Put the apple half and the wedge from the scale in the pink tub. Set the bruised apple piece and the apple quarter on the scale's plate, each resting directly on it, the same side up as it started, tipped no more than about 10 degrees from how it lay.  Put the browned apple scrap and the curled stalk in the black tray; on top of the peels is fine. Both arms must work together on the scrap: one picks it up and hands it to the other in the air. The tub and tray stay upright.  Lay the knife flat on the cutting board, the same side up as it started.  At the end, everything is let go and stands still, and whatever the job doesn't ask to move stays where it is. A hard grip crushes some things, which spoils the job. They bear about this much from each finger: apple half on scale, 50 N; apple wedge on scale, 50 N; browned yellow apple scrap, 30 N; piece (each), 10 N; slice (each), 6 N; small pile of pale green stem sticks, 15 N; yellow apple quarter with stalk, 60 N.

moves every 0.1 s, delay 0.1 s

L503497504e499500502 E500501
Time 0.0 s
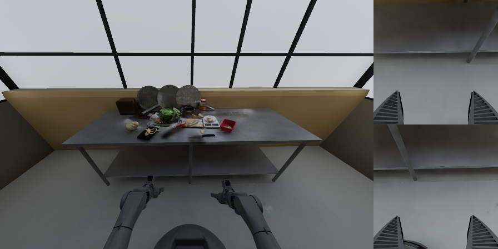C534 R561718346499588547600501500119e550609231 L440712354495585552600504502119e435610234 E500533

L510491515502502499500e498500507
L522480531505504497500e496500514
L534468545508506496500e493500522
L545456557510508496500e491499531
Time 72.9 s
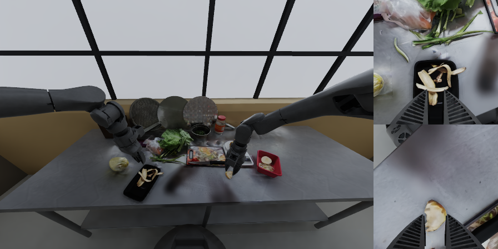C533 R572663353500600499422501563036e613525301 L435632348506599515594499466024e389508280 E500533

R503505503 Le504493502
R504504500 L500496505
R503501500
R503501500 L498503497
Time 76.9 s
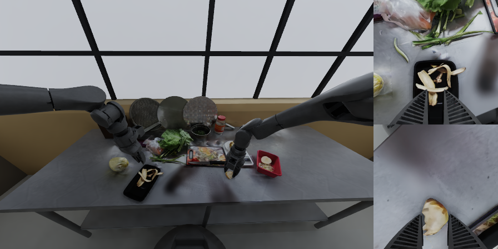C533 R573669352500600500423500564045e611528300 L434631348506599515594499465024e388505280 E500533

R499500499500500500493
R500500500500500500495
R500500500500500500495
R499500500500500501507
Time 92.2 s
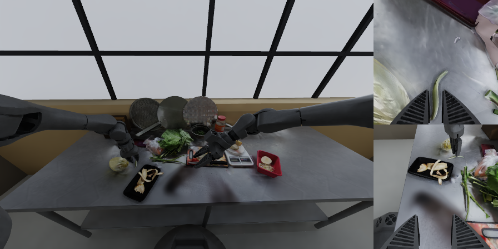C533 R512629346433574499499500600060e623532290 L405666376491598520591500541023e402522301 E500533

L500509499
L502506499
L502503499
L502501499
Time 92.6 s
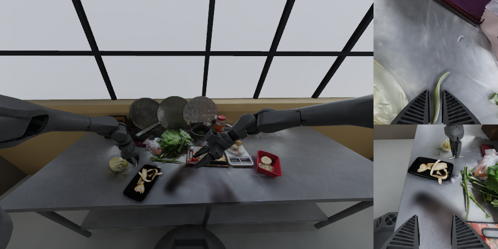C533 R512629346433574499499500600060e623532290 L404669376490598519591501542023e404524303 E500533

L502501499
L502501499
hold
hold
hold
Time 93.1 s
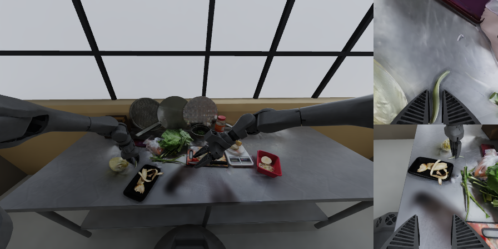C533 R512629346433574499499500600060e623532290 L405669376491598519591500542023e404524303 E500533

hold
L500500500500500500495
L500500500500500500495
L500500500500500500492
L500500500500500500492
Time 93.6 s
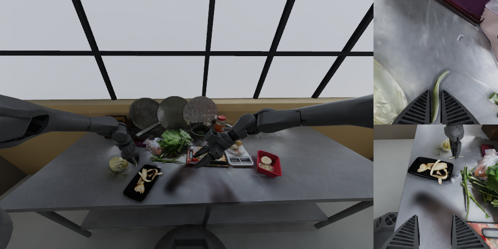C533 R512629346433574499499500600060e623532290 L405669376491598519591500542017e404524303 E500533

L500500500500500500493
L500500500500500500495
L500500500500500500495
L500500500500500500495
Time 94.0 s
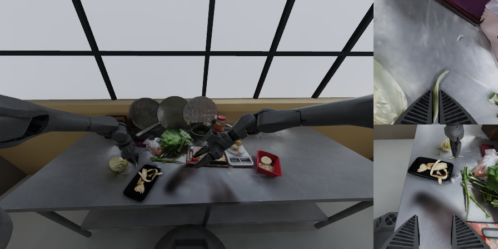C533 R512629346433574499499500600060e623532290 L405669376491598519591500542010e404524303 E500533

L500500500500500500495
L500501500500500500506
hold
hold
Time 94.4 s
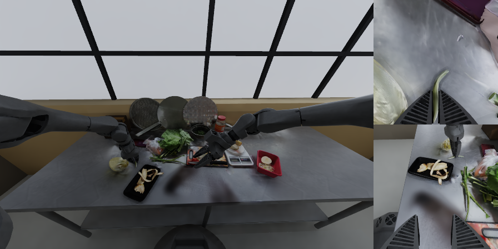C533 R512629346433574499499500600060e623532290 L405669376491598519591500542010e404524303 E500533

hold
L500494500
L500488500
L502476497
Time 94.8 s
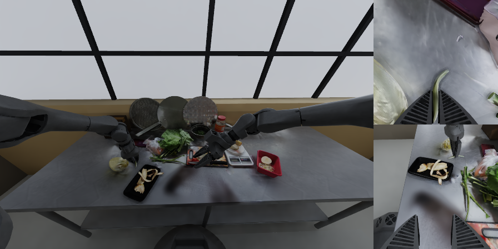C533 R512629346433574499499500600060e623532290 L405668376491598520591500542010e403523302 E500533

L504468494
L511471487500504500500
L517478479500508500500
L524489470500511500500
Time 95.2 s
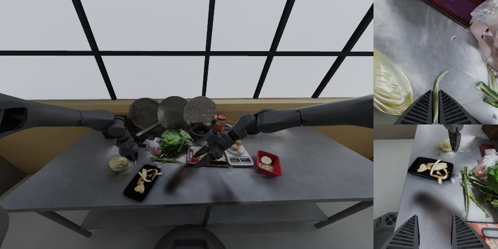C533 R512629346433574499499500600060e623532290 L408658371492598519592500539010e399517297 E500533

L527495466501511500500
L533499459501513500500
L536499456501514500500
L538499454500514499500
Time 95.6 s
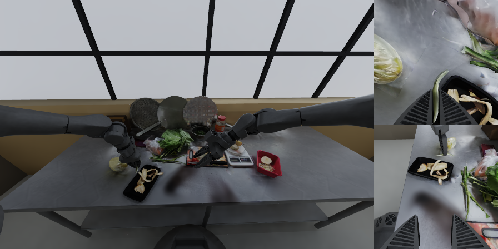C533 R512629346433574499499500600060e623532290 L420657356495598520597501523010e392515288 E500533

L538499454500514499500
L535499459501513500500e496495490
L532499463501512500500e499493496
L523494483502509500500
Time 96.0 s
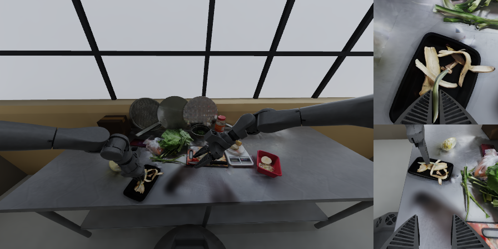C533 R512629346433574499499500600060e623532290 L434658336499598520600500505010e388516281 E500533

L514496489501506500500
L504499495501503500500
hold
Le503496504
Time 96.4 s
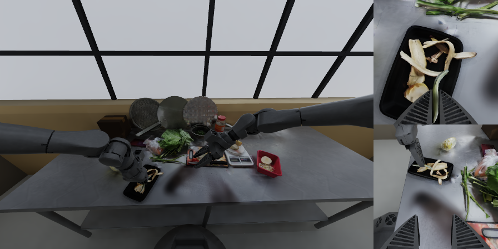C533 R512629346433574499499500600060e623532290 L439657332501598521600500498010e387515280 E500533

Le504495505
L501498505
hold
L500502499
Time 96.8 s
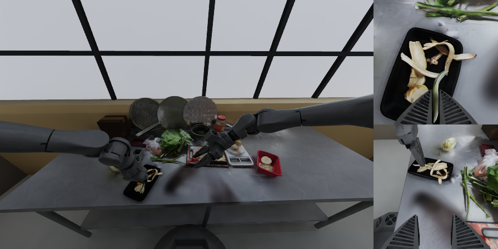C533 R512629346433574499499500600060e623532290 L439657332501598521600500497010e388514281 E500533

hold
hold
hold
hold
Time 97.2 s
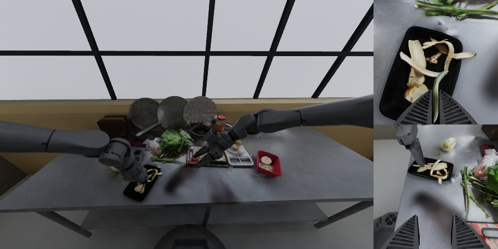C533 R512629346433574499499500600060e623532290 L440657332501598521600500497009e388514281 E500533

L499506500
L499512499
L498517499
L499519499
L499516500
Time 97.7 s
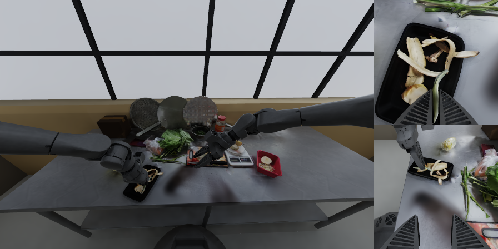C533 R512629346433574499499500600060e623532290 L440661332501598521600499498009e389515283 E500533

L499513499
L499507500
L499503500
L499501502
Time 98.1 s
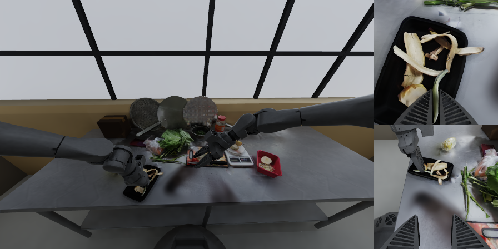C533 R512629346433574499499500600060e623532290 L439665331501598521600500498009e390517286 E500533

L499500502
hold
L500500501500500501514
L500499500500500500512
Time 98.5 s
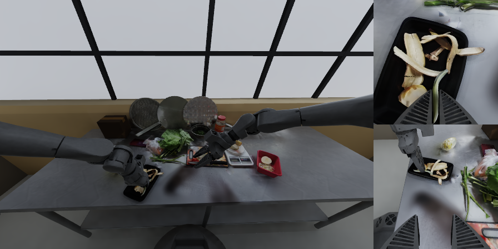C533 R512629346433574499499500600060e623532290 L439665332501598521600500497011e390517286 E500533

L499493499500500500508
L500486499
L501471506
L501461510
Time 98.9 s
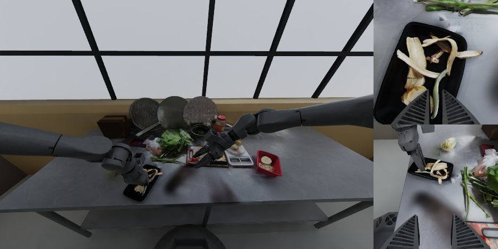C533 R512629346433574499499500600060e623532290 L439661332500598522600500497020e389515284 E500533

L501466514
L502476514
L500489507e505489504
L499496502e504493504
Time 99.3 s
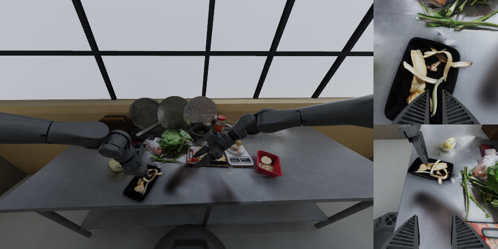C533 R512629346433574499499500600060e623532290 L439651336501598522600500497020e389510281 E500533

L501498501
hold
hold
hold
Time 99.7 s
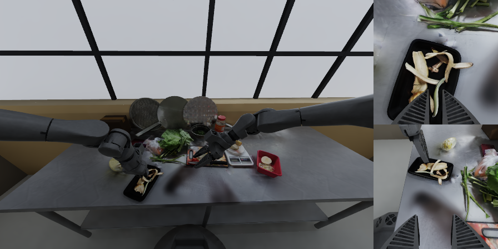C533 R512629346433574499499500600060e623532290 L439650337500598522600500497020e389509281 E500533

hold
hold
hold
hold
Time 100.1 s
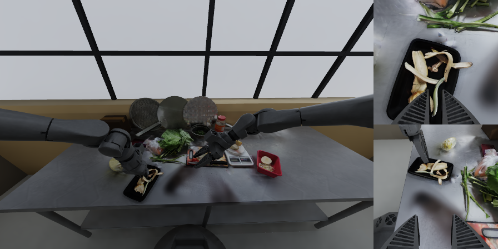C533 R512629346433574499499500600060e623532290 L439650337501598522600500497020e390508281 E500533

hold
hold
hold
hold
